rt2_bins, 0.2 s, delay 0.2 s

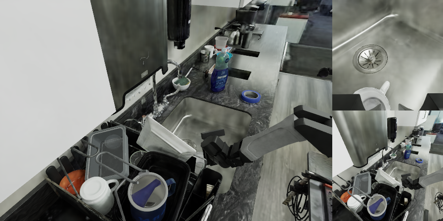R 530 -70 75, 52 -61 -59, -74 -67 4, 29. Camera 420 497 784, 40 -68 -61, -87 -49 -2

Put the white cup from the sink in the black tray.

0 128 128 128 129 128 127 154
